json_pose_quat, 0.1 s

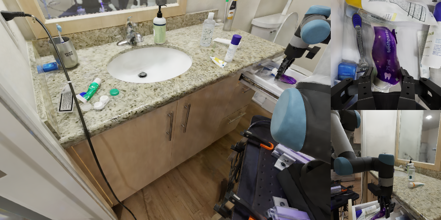R 582 -191 -65, 0 -1 -100, -68 74 -1, 42. Camera -130 425 377, 70 -3 -71, -1 -100 3
{"arm": {"position": [0.582, -0.191, -0.065], "rotation": [0.000, 0.364, -0.931, 0.003], "gripper": 0.042}}

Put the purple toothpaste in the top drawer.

{"arm": {"position": [0.582, -0.193, -0.093], "rotation": [0.002, 0.364, -0.932, 0.002], "gripper": 0.002}}
